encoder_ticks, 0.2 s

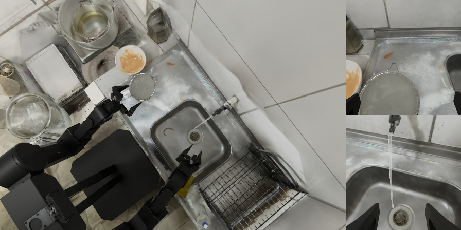R joints -21 13 15 -101 -19 -2 56, 537 -142 303, 84 27 -47, 30 -95 -2, 50. L joints 3 -6 3 119 5 0 -54, 448 243 315, 93 3 -37, 2 -100 -2, 100. Camera 489 -26 1287, 6 8 -99, 81 -58 0
1810,2193,2219,899,1830,2027,2682,50,2087,1982,2083,3399,2108,2053,1431,100

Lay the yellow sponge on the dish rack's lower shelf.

1914,2271,2170,785,1774,2057,2681,71,2086,1985,2080,3399,2104,2054,1433,99
